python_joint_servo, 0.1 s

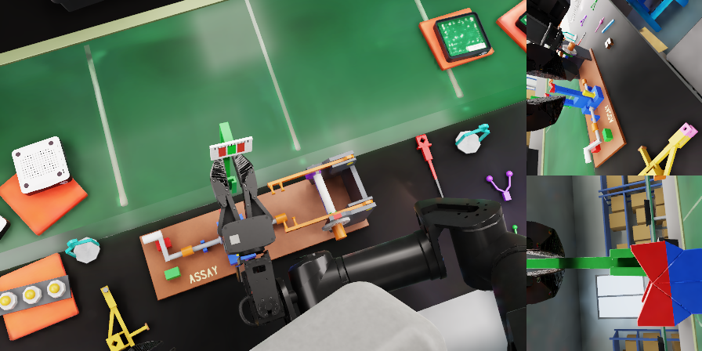R joints -42 -23 95 -103 151 17 94, 457 -2 273, 99 -7 12, 6 99 9, 14. L joints -18 117 -82 -150 -120 12 -3, 195 190 208, 41 -62 -67, 69 69 -23, 20. Camera 153 38 1142, 28 -9 -96, -32 -95 0
right.servo_j([-0.733, -0.409, 1.661, -1.790, 2.638, 0.295, 1.633])
right.gripper.move(0.014)
left.servo_j([-0.314, 2.042, -1.428, -2.625, -2.100, 0.217, -0.047])
left.gripper.move(0.020)

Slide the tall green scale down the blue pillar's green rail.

right.servo_j([-0.743, -0.389, 1.716, -1.780, 2.764, 0.244, 1.648])
right.gripper.move(0.000)
